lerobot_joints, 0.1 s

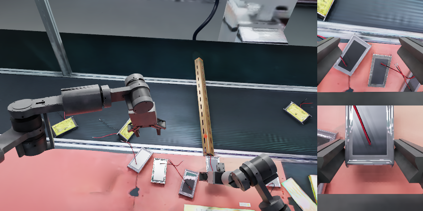R joints 111 -89 -103 -98 0 92 33, 422 -230 47, 42 1 -91, 0 -100 -1, 58. L joints 16 94 -15 -48 -65 75 -76, 551 43 133, 14 -9 -99, 11 -99 11, 72. Camera -18 -23 998, 64 3 -77, 7 -100 2
{"right_j1.pos": 111.3, "right_j2.pos": -89.2, "right_j3.pos": -102.9, "right_j4.pos": -97.5, "right_j5.pos": -0.4, "right_j6.pos": 92.3, "right_j7.pos": 32.8, "right_grip.pos": 78, "left_j1.pos": 15.6, "left_j2.pos": 94.3, "left_j3.pos": -15.0, "left_j4.pos": -47.7, "left_j5.pos": -64.9, "left_j6.pos": 75.4, "left_j7.pos": -75.5, "left_grip.pos": 97}

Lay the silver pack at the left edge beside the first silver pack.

{"right_j1.pos": 111.3, "right_j2.pos": -89.2, "right_j3.pos": -102.9, "right_j4.pos": -97.5, "right_j5.pos": -0.4, "right_j6.pos": 92.3, "right_j7.pos": 32.8, "right_grip.pos": 61, "left_j1.pos": 19.8, "left_j2.pos": 93.2, "left_j3.pos": -17.3, "left_j4.pos": -47.2, "left_j5.pos": -56.8, "left_j6.pos": 73.4, "left_j7.pos": -63.2, "left_grip.pos": 100}
